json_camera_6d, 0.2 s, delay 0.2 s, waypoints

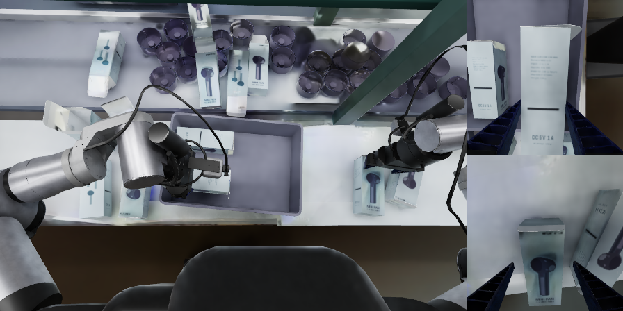R 443 41 819, -3 25 97, 99 14 -1, 86. L -108 58 722, 23 26 94, -9 97 -24, 61. Camera 884, 3 -25 -97
{"right": {"position": [0.443, 0.041, 0.819], "rotation": [0.140, -0.959, 0.248, 0.990, 0.143, -0.009], "gripper": 0.086}, "left": {"position": [-0.108, 0.058, 0.722], "rotation": [0.969, 0.023, -0.247, -0.085, 0.966, -0.244], "gripper": 0.061}}

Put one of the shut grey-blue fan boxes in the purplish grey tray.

{"right": {"position": [0.441, 0.054, 0.863], "rotation": [0.143, -0.957, 0.252, 0.989, 0.146, -0.007], "gripper": 0.077}, "left": {"position": [-0.110, 0.078, 0.786], "rotation": [0.969, 0.025, -0.246, -0.089, 0.964, -0.252], "gripper": 0.058}}
